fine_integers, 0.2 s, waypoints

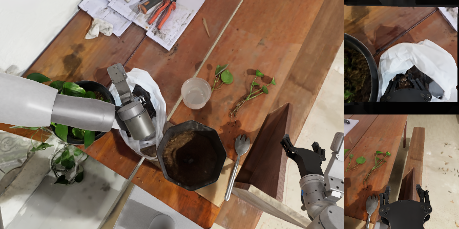R 463 -239 124, 79 10 -60, 13 -99 1, 72. L 403 277 33, 38 39 -84, 75 -66 4, 26. Camera 218 43 751, 26 12 -96, 41 -91 0
46280,-23865,12396,-27590,-1859,-13797,7240,40318,27664,3300,-25675,-11836,-7896,2572

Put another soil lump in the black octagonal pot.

46280,-23864,12396,-27590,-1859,-13797,7240,40280,27714,2764,-25660,-11838,-7863,0
